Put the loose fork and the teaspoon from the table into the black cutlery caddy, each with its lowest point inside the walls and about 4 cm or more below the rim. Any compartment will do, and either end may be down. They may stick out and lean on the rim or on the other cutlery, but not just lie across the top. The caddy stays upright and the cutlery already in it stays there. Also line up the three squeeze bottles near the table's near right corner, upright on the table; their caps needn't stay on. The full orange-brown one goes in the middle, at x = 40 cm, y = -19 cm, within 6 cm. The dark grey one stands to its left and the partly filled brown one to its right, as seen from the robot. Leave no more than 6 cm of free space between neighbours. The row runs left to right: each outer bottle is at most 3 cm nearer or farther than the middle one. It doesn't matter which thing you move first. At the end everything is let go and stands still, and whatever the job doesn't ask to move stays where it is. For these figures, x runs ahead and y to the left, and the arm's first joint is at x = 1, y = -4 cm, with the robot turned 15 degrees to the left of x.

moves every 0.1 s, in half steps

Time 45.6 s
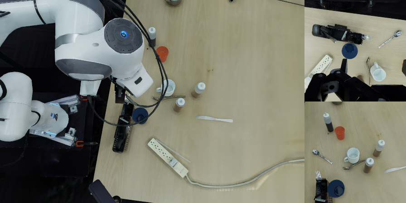C576 R470665309482598506501494600087e364598296

R509508505499494502500
R517518508496488502500
R525524510493486502500
R525522510493486502500
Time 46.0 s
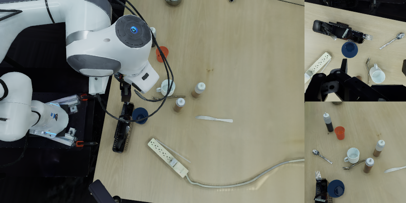C576 R473668311480598502493497600087e368598296

R524518508496486502500
R524518508496486502500
R533530510493480502500
R541536516490474503500
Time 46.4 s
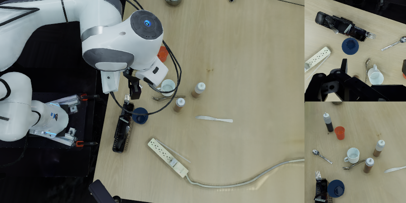C576 R479673313479598495480500598087e376598297

R550544521489470504500
R551544519488468506500
R551544519488468506500
R551544522489470504500
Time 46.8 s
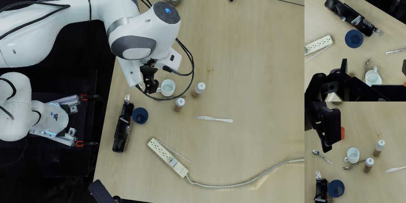C576 R489683317478596482457507590087e390601300

R551544519491470505500
R552544517491468505500
R553544520489468504500
R551544522488468503500
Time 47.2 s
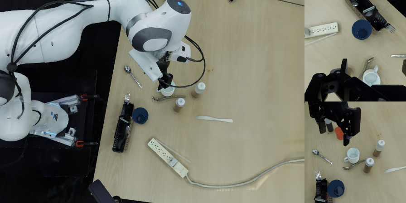C576 R499693322480593470437511577087e403605304

R550544521488468506500
R552544517489470504500
R554544519489470504500
R551542522489468504500
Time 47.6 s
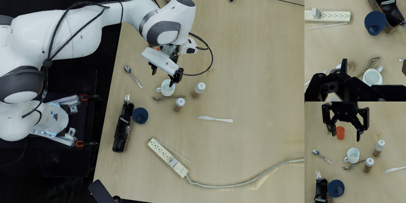C576 R510703326485590459421514559087e414612308

R550544523489468504500
R553546520489470504500
R552544517489470504500
R553542520489468504500
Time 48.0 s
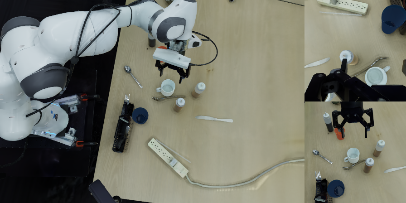C576 R520712330492586449409514538087e423620313

R553544523489468504500
R551546522489470504500
R553546520489470504500
R554544519489468504500
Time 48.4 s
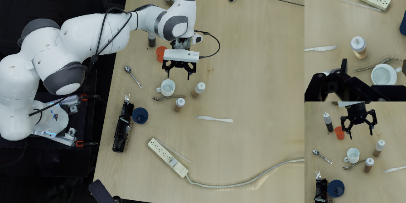C576 R530722335502581442402513514087e430629318

R553542520489468504500
R554544522489468504500
R554544522489468504500
R554544522489470504500
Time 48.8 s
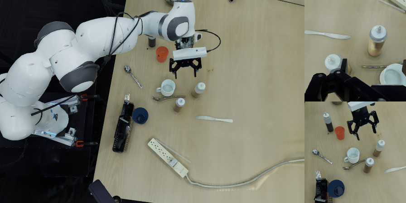C576 R541732339513577438401509490087e436639323

R554544522489470504500
R553544523489468504500
R533526513493482502500
R528520509495484504500
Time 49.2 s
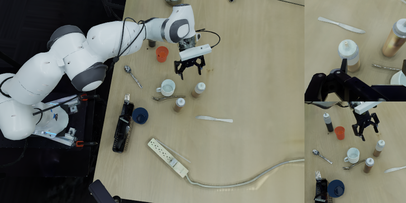C576 R549740343522574436404505472087e439649326

R531518512495482504500
R533530516494480501500
R520522507494490501500
R516508505497492500500
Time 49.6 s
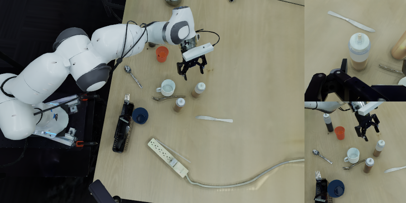C576 R554745345528572436408502462087e441654328

R518504506496490502500
R517514508496490502500
R515516507497492500500
R515508507497492500500
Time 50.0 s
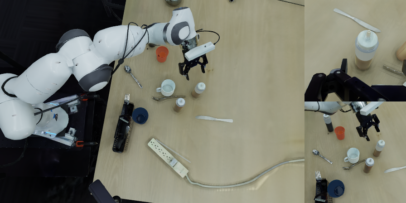C576 R557747347531571437410500456087e442657329

R512506504497492500500
R512510504497494500500
R514510505497494500500
R510504503
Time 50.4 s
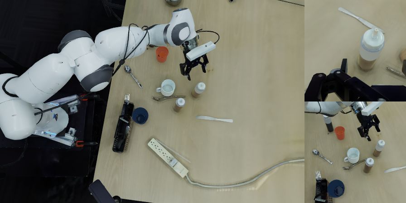C576 R559749347533570437412498452087e442659329

R504500501
hold
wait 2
R505510484
R508522466501498498500
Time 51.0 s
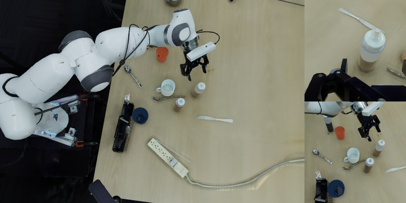C576 R559750346534570437413498452087e442660329

R516536457
R516534462
R514526475
R511522486
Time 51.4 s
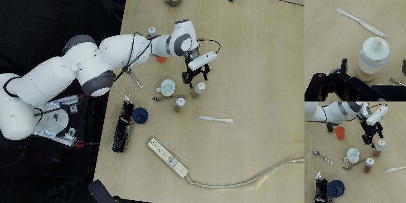C576 R562756338534570438413499451087e444662326

R511520486
R511516486
R509514489
R508510493
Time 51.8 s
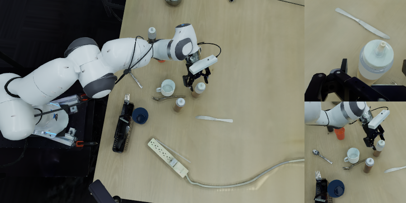C576 R563759336534570438413499451087e445664325

R508510493
R509512492
R506510492
R505506496500500500460
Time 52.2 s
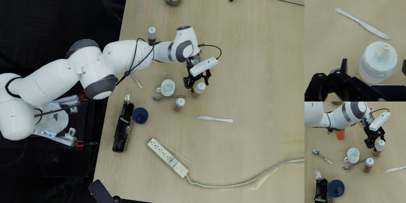C576 R564761334534570438413499451085e446666324

R503502500500500500460
R503502500500500500460
R500504500500500500460
R500502500500500500460
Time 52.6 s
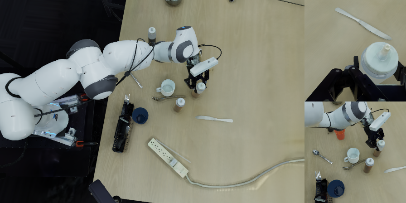C576 R565761334534570438413499451051e446666324

R500502500500500500460
R500502500500500500460
R500502500500500500460
R501476496500500500460
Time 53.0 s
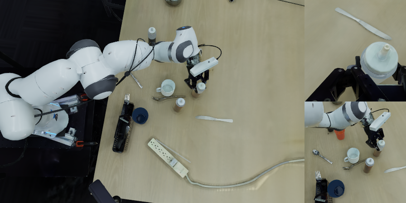C576 R565761334534570438413499451048e446665324

R500452490
R496436472
R489438459502502501490
R484460445502504501490
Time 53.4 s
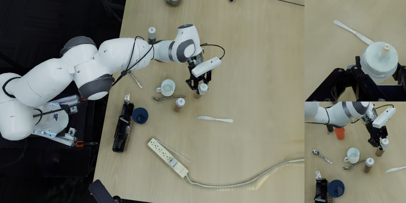C576 R564750328534570437412499452048e444655321

R485468441
R483474437
R482474435500502500490
R477476434
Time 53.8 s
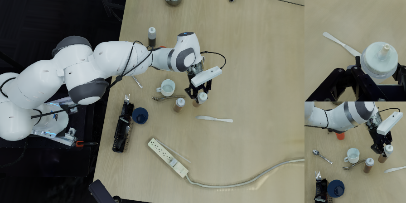C576 R561745314532570437411499454048e442645315

R476478439500504500490
R471482440
R466482439500502500490
R464486439501502498490
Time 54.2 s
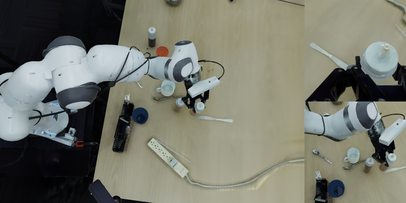C576 R556742302530571436410498456048e439637309

R461486439
R460488444498502499490
R456490446498504499490
R455492447
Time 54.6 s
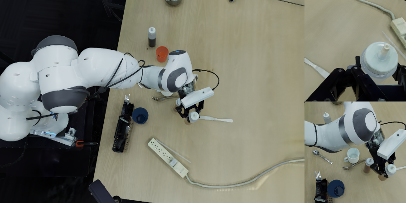C576 R548741290529570435409498458048e434629305

R453492446501502498490
R449494445
R449494448500502500490
R448498453
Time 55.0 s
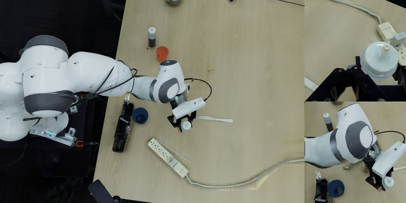C576 R538741279528570435409498459048e429623301

R448498453501504498490
R447498451
R447496451500502500490
R447498454
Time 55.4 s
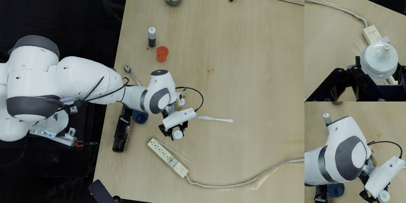C576 R528741268526571434408498461048e424618298

R446500456500504500490
R444502454
R445500453
R446502456500502497490
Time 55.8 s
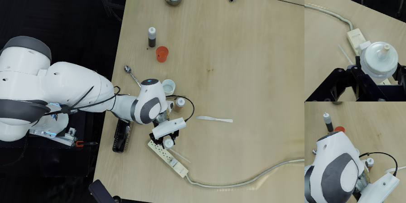C576 R517742259525571434407498463048e419614295

R443502456
R443502459501502498490
R443502459501504498490
R443500456
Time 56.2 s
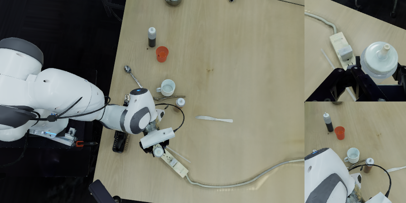C576 R505744250523570433406499466048e415611292

R445504460
R443504459500502500490
R443504456
R445504460501504498490
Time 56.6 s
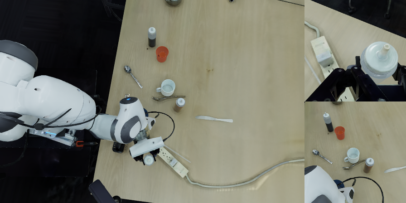C576 R494746241522570432405498467048e411609290

R442504460
R442504460
R443504459500502500490
R442506460
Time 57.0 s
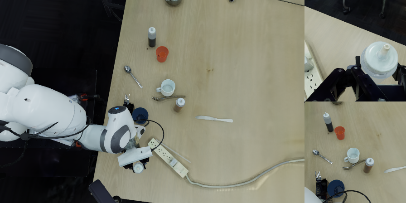C576 R482747232520571432405498469048e407607287

R445504460500504497490
R444504462
R442504460500502500490
R444506462
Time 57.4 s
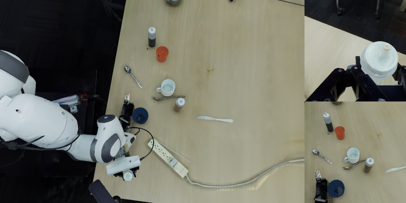C576 R471749223519570431404498471048e404606284

R445504460501504498490
R445504460
R443504459
R444508462501502498490
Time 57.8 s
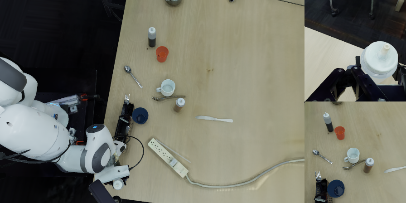C576 R459751214518570431404499473048e402606280

R445510463
R470506480
R475512483500502500490
R475516483
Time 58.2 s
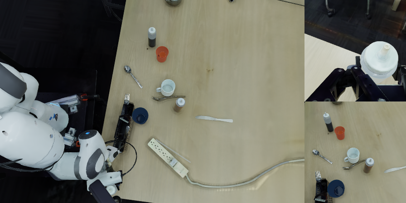C576 R452753209517571431403498474048e402606278

R467520477
R481510485
R492512494
R497516498
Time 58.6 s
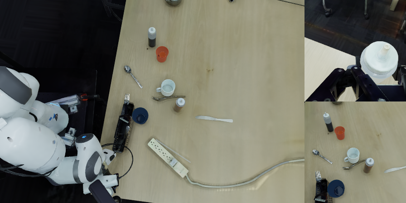C576 R448755206517571431403498475048e404607276

R494520495
R496514495500502497490
R495512496
R494512498
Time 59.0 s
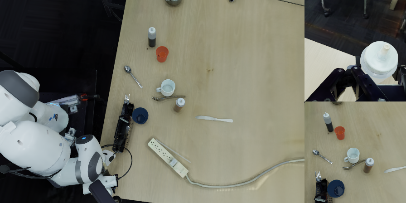C576 R447760205517570431403499476048e407610274

R494514498
R495510496
R497506498
hold
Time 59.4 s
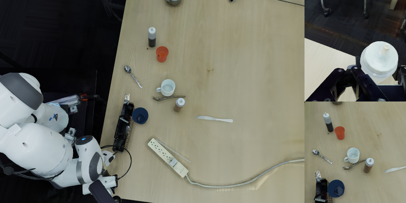C576 R446761205517570431403499475048e409611274

hold
hold
R500500503500500500539
R500500503500500500539
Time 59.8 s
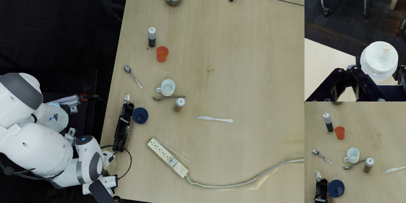C576 R446761205517570431403499475052e409611274

R500500503500500500539
R497500500500502500531
R497498500500500500522
R500498500500500500513
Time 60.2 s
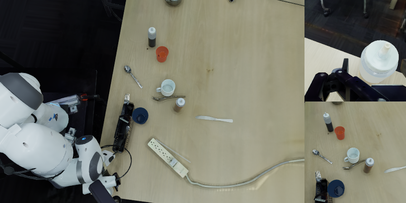C576 R446761205517570431403499476085e409611274

hold
hold
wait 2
R498482519
R496466538
